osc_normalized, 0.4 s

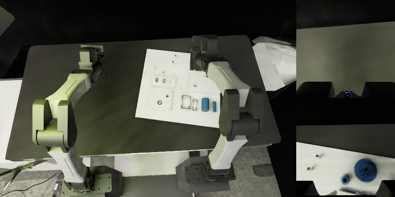R 474 -269 68, 67 -2 -74, -4 -100 -1, 38. L 493 180 53, 71 -10 -70, -14 -99 0, 11. Camera -20 -8 877, 40 -2 -92, -9 -100 -1

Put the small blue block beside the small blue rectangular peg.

[0.006, 0.000, -0.015, 0.000, 0.000, 0.000, -0.01, -0.001, -0.002, -0.068, 0.001, 0.003, -0.004, 1.00]
